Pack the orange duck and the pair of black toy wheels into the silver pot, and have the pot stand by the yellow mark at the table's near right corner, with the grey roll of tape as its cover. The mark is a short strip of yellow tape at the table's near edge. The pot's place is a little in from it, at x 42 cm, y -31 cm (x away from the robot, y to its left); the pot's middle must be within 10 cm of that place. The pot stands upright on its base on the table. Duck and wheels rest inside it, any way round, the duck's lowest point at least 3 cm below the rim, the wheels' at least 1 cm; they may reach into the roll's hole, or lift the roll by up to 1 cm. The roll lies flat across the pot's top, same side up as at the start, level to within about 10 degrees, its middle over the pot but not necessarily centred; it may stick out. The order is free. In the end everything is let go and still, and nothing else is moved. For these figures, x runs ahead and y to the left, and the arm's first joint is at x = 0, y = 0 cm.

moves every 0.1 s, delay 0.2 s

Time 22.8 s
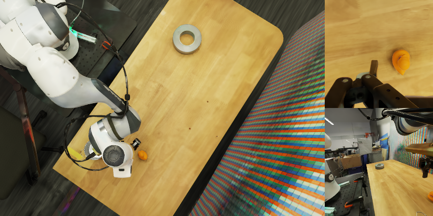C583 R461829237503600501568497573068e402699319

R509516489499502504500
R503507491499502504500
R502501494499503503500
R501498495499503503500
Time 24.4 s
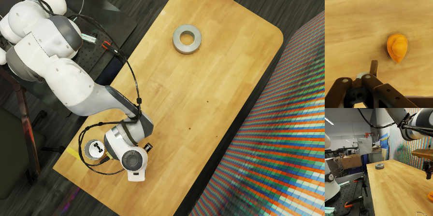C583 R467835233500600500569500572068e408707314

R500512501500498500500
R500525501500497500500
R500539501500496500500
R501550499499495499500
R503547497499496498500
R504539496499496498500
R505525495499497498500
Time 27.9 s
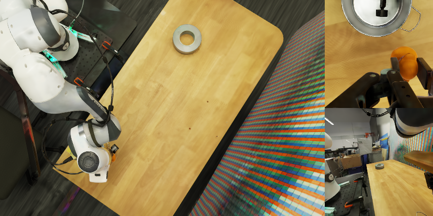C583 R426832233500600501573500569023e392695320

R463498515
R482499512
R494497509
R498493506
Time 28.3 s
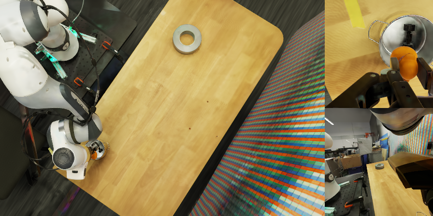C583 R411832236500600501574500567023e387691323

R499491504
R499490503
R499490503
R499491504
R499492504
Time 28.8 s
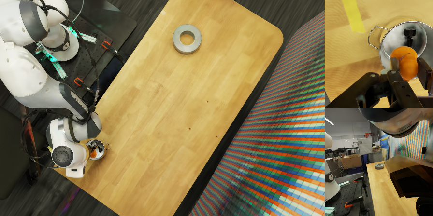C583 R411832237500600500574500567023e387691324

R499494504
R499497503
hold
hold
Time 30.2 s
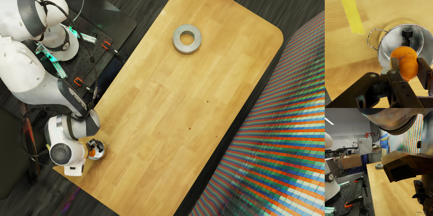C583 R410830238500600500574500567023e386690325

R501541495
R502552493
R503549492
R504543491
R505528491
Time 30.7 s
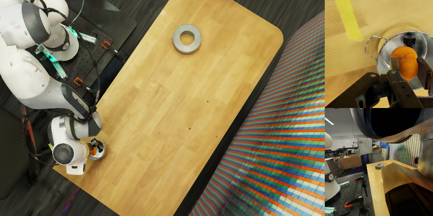C583 R409841239499600501575500567023e388694320

R505516490
R505508491498500499514
R505504492498500498508
R505503493498500498508
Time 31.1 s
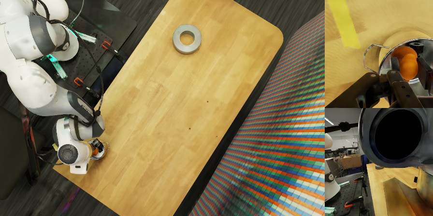C583 R409848239499600502575500567023e391698315

R504503494
R504489494
R503475494
R506464500
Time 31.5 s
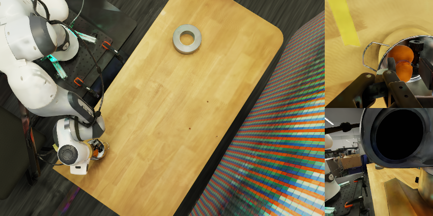C583 R410847238499600501575500567031e390697315

R508455508
R522455529500500500540
R534458548500500500540
R545469567500501501540
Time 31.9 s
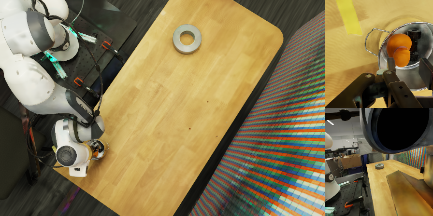C583 R413839237501600500574499567034e390694320

R550477578500501502534
R549484581500501502526
R547488580500502502518
R545490577499502501510
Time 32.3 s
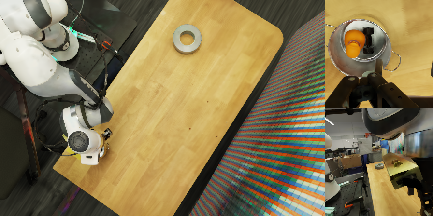C583 R429832255501600501573498568066e390688331

R544491574498502501500
R545492572497502501500
R546492571497502501500
R546493570497502501500
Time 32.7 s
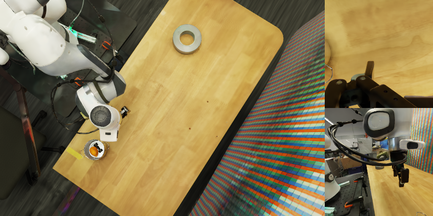C583 R446831277500600503573497568076e391685340

R547493569497502500500
R546493567497502500500
R546494566496503500500
R547494566496503500500
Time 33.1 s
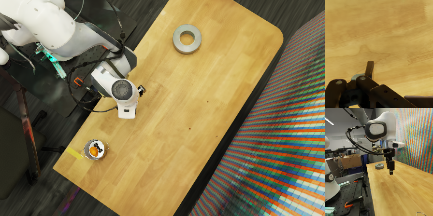C583 R462830299500600503573498568076e393684347

R548494565497502500500
R551494564497502500500
R553495562498502500500
R554498562498502501500
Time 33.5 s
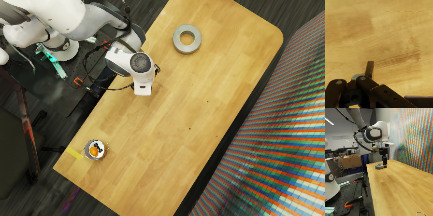C583 R477828321501600502573498568076e397684351

R555501562499503502500
R556503562499503503500
R558504562499503503500
R559504562499502502500
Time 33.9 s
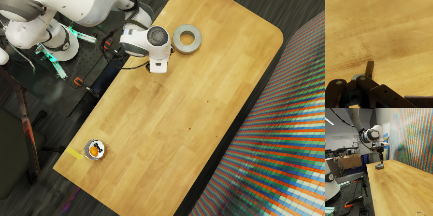C583 R493826341502600501573498568076e402686354

R560504562499502502500
R560505563499503502500
R561505563499503502500
R559508560498503502500
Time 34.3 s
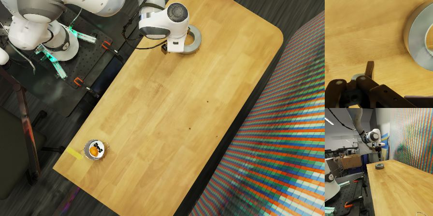C583 R509825362502600502573498568076e412691356

R557511556498503502500
R545519540498503502500
R534526525498503501500
R521523508498503501500
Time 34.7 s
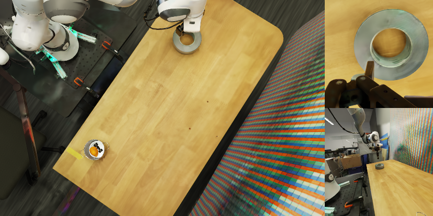C583 R523826382501600502573498568076e423698359

R513516498497502501500
R509507494497502500500
R507501494497502500500
R505499496497502500500
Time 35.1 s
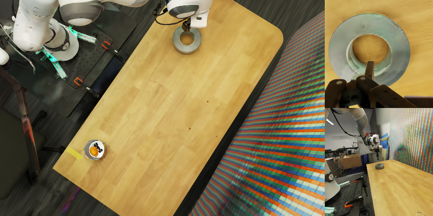C583 R527832385500600503573498568076e429703359

R503500496497502500500
R502501497497502500500
R501502499
hold
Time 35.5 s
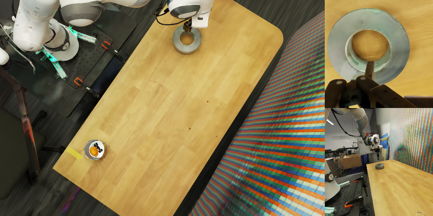C583 R528831384500600501574499567076e430703359

hold
hold
hold
hold
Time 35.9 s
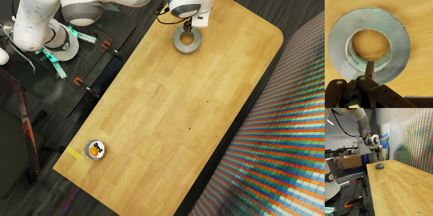C583 R528832384500600500575500567076e430704360

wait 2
R501512499
R503524499
R505539498
R508550500
R509555501
R509556502
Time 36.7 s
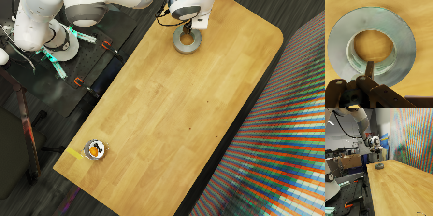C583 R528839382498600499574502567076e433708360

R508546503
R508535503
R508520503
R508510502
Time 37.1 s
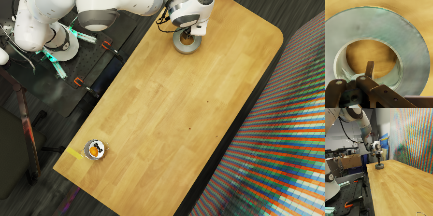C583 R528855382498600499574502567076e439715360

R507503502501500498460
R506500501501500498460
R505499501501500498460
R504500501501500498460
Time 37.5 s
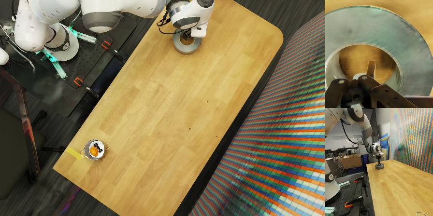C583 R529857383498600499574502567065e441718360

R503500501501500498460
R503500501501500498460
R502501501501500498462
R501501501501500499465
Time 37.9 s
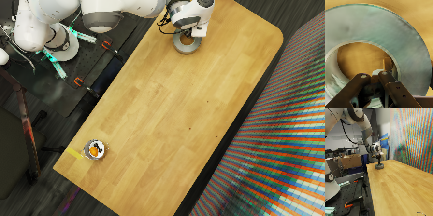C583 R530857383499600499574501567036e441718360

R501501501501500499465
R500501500501500499465
hold
hold
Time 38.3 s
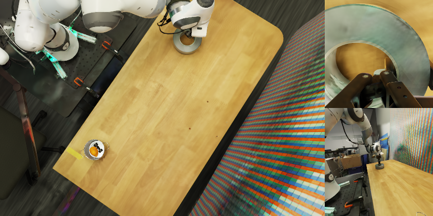C583 R530857383500600500574500567036e441718360

R498501500
R498501500
R496489498
R495477497
R483466482
R471455468
R454452450
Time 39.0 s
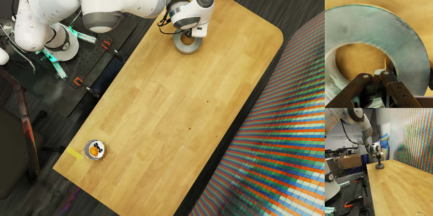C583 R531856382500600500575500566036e440716359

R441452439
R432458433
R427464432
R425469434
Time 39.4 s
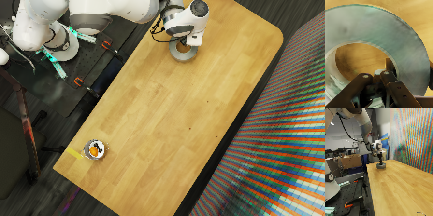C583 R521849365501600500576500565036e433708354

R426471436
R428472437
R430472437
R431472436
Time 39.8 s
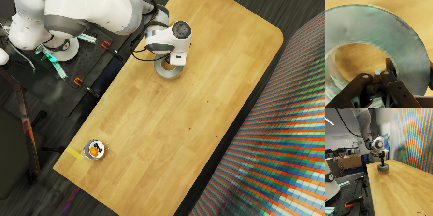C583 R503845344500600501576500565036e421698347

R432472435
R433472435
R434473436
R435474436
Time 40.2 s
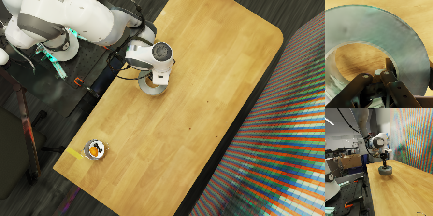C583 R486842323499600501576500565036e410692343

R436474437
R437475437
R439476437
R440476438
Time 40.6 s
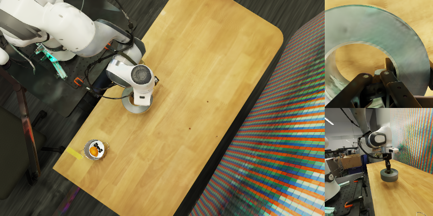C583 R468839301499600501576500565036e401688341

R440477438
R441477439
R441477440
R443476439
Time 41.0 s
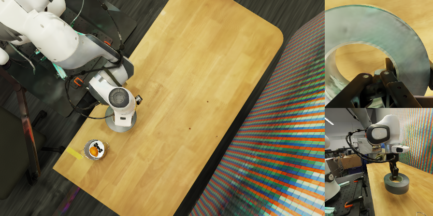C583 R450836280500600499576500565036e395687338

R446476437
R450480438
R454484439
R468497454502498500490
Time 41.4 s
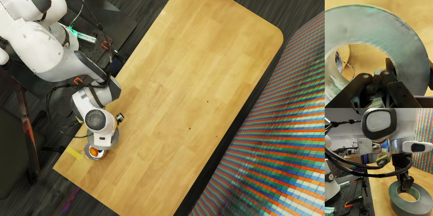C583 R432832260500600498576501565036e390687334

R480509468503498500490
R494510484503498500490
R503506493503497499490
R506499495502498499490
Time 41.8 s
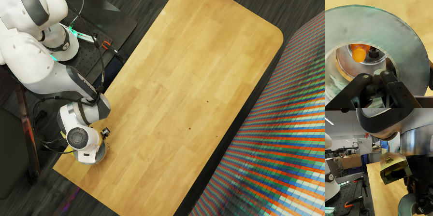C583 R421834249499600499576502565036e389689329

R507493495
R507491496
R506490497
R505492499
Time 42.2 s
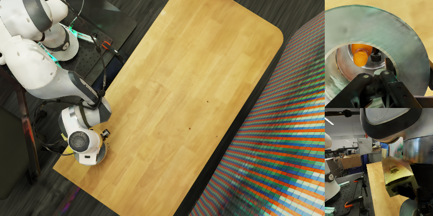C583 R422835248498600500576501566036e390690327

R503494501
R500495502
R499496502
R498497502
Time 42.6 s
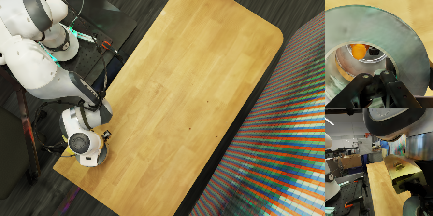C583 R423834247500600500575500567036e390690327

R498497502
R498498502
R499499502
R499500502
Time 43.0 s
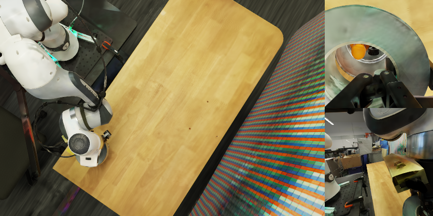C583 R423833247500600501575500566036e390690327

R499500502
R499501502
R499501502
R499500502
hold
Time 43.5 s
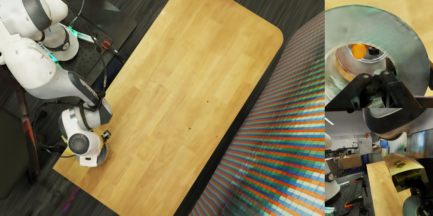C583 R423833247500600501575500566036e390690327

hold
hold
hold
hold
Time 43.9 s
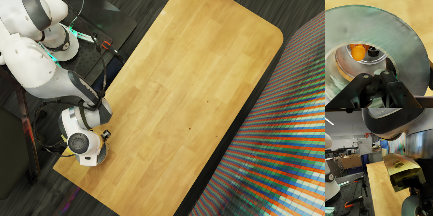C583 R423833248500600501575500566036e389690328

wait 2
R501509498
R502517497
R502522497
R502525496
R502523495
R502518495
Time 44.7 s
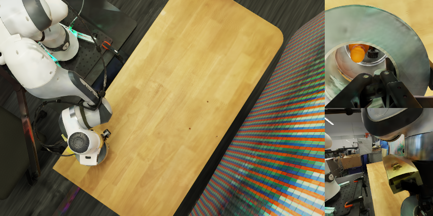C583 R423836249499600501575500567036e390690327

R502514494499500499529
R503511494499500499529
R503509494499500499529
R502510496500500500521
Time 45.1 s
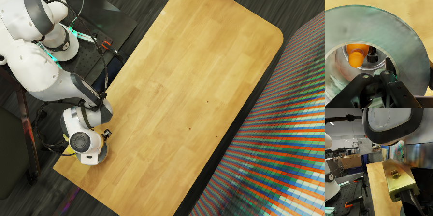C583 R423838248500600500575500567043e391691325

R502499497500500500513
R502487498500500500505
R502470498
R501455499
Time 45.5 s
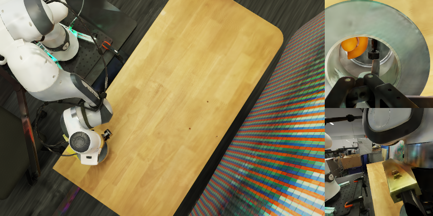C583 R423837247500600499575500567064e390691326

R499451501502500501519
R498452503502500501519
R497469503502500501516
R496485503502500502508
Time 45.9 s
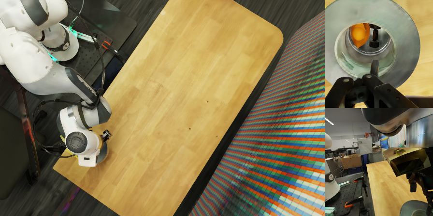C583 R424824247501600499575500567075e387687332

R495499502
R495506502502500502500
R495507502502500502500
R495507502
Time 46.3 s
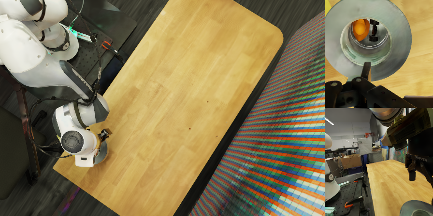C583 R424819247502600499574499567083e385685336

R496507501
R498506500
R500505499
R501503499
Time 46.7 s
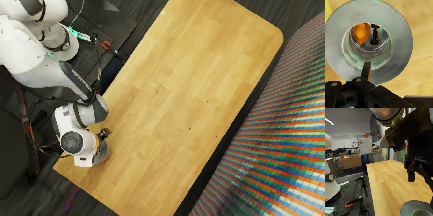C583 R423820248501600500575499566083e385685336

R502500498
R503499497
R502498497
R502498497
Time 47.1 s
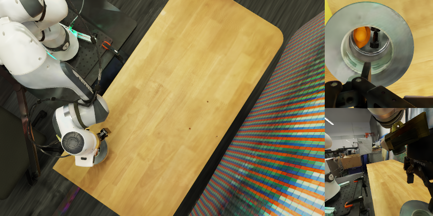C583 R423821248500600501574499567083e385686335

R501499498
hold
hold
hold
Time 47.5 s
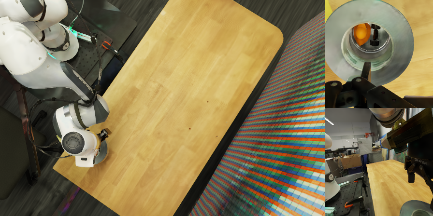C583 R423820247500600500574500567083e385686335

hold
hold
hold
hold
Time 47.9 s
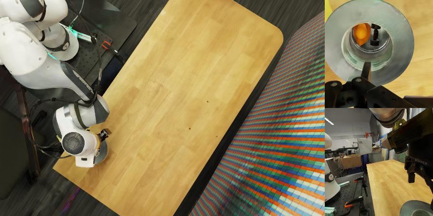C583 R423821247500600500574500567083e386686335

hold
hold
hold
hold
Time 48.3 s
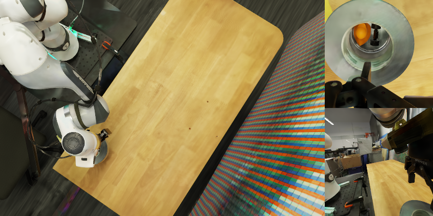C583 R423821247500600500574500567083e386686335

hold
hold
hold
hold
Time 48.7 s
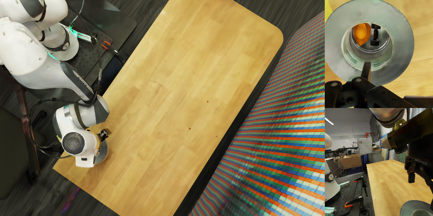C583 R423821247500600500574500567083e386686335

done
